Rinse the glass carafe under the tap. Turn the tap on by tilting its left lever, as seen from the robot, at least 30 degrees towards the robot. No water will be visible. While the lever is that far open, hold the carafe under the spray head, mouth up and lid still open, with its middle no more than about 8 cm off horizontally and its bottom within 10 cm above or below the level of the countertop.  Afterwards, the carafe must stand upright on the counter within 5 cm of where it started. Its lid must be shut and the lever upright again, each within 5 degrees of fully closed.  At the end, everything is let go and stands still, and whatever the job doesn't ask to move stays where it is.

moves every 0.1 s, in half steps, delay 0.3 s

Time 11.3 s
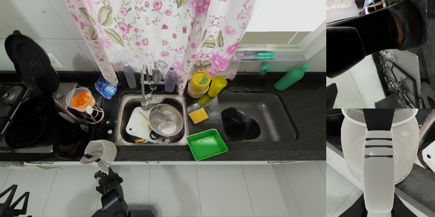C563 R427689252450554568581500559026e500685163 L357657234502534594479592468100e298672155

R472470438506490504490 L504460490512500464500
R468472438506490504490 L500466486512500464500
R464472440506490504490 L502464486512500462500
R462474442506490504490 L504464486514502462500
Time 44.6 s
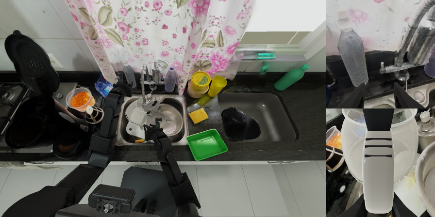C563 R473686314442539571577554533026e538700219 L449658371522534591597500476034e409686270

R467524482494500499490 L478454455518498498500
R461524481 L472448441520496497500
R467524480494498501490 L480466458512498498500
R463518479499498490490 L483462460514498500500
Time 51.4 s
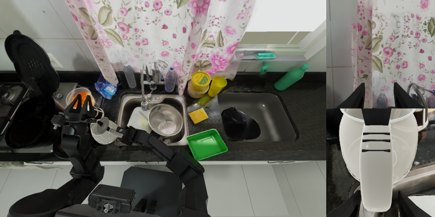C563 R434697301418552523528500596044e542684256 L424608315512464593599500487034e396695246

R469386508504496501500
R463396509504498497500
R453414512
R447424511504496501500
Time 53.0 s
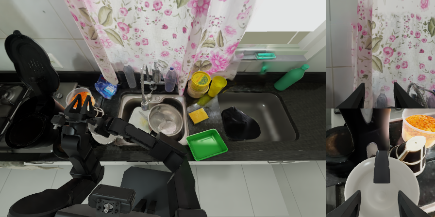C563 R410671307420556522527501596044e520670275 L424608315512464593599500487034e396695246

R487514506e496480515
R487512506e496476517
R493512509
R498506512
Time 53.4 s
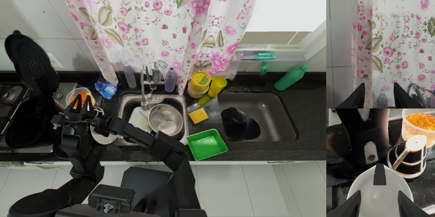C563 R408673308421556522528501596044e519668276 L424608315512464593599500487034e396695246

R499504508
R499498506
R499498506
R499498504
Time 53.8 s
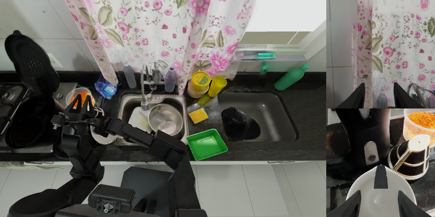C563 R407675308421557522527500596044e519667278 L424608315512464593599500487034e396695246

R499496504
R498496502
hold
hold
hold
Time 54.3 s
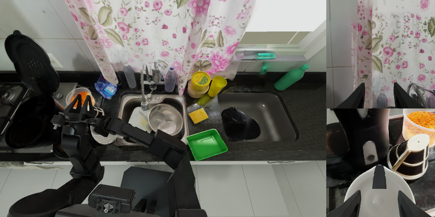C563 R407675309421557523528500596044e519666278 L424608315512464593599500487034e396695246

hold
R527490492500500502536
R554482483500500502536
R570476479503500504523
R572470476503500506505
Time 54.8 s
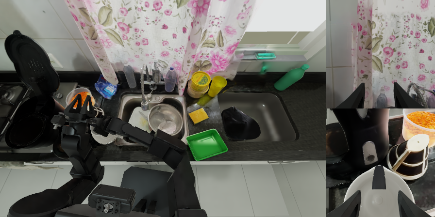C563 R407675309421557522527500596050e520666278 L424608315512464593599500487034e396695246

R568470467501498506500
R564476465499498508500
R566478467501498506500
R568478467501500506500e567506475
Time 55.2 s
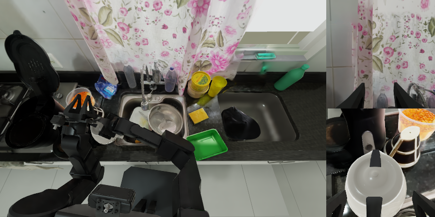C563 R419672307422558523528499596079e530667277 L424608315512464593599500487034e396695246

R562476468501500506500
R541484474
R531484476
R531488476
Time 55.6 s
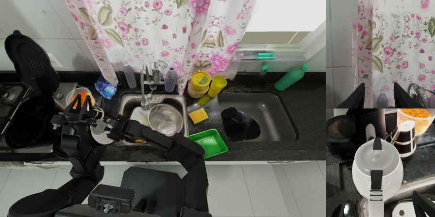C563 R432669303420556523528499596079e541668274 L424608315512464593599500487034e396695246

R536488479501498504500
R532492482
R526494480
R519494479
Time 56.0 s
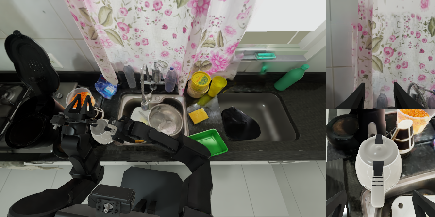C563 R438666301420555523528499596079e547667272 L424608315512464593599500487034e396695246

R518494482
R520494481
R520494481499500504500
R516496482
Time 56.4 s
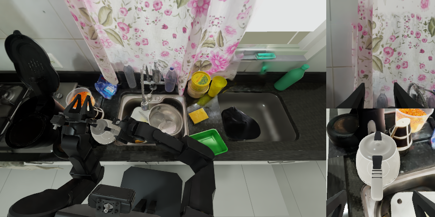C563 R442665300420554524528499596079e551667270 L424608315512464593599500487034e396695246

R510498485
R506496485
R504496487
R504498487
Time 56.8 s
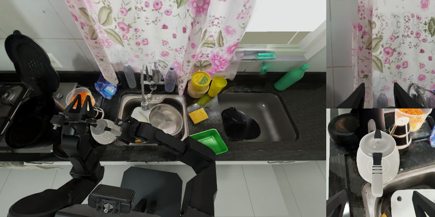C563 R444665300419554524528500596079e554667269 L424608315512464593599500487034e396695246

R506498487
R506498487
R503500490
R501498494
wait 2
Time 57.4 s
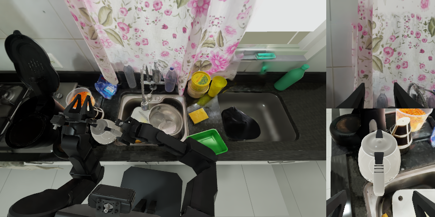C563 R445665299419553523528500596079e554667268 L424608315512464593599500487034e396695246

hold
hold
hold
hold
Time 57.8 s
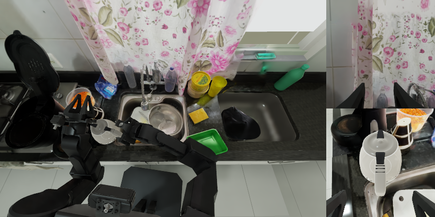C563 R445665298419553523528500596079e554668267 L424608315512464593599500487034e396695246

hold
hold
hold
hold
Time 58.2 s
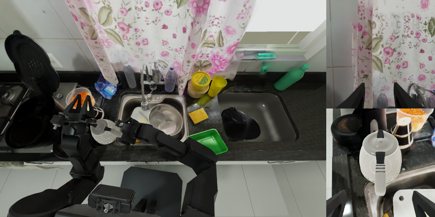C563 R445665298419553523528500596079e554668267 L424608315512464593599500487034e396695246

hold
hold
hold
hold
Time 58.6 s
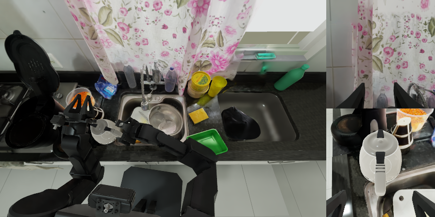C563 R445665298419553523528500596079e554668267 L424608315512464593599500487034e396695246

hold
hold
hold
hold
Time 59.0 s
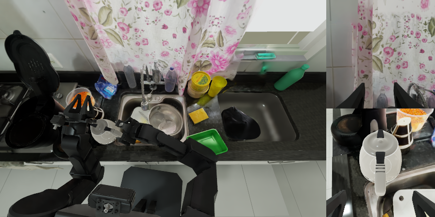C563 R445665298419553523528500596079e554668267 L424608315512464593599500487034e396695246

done
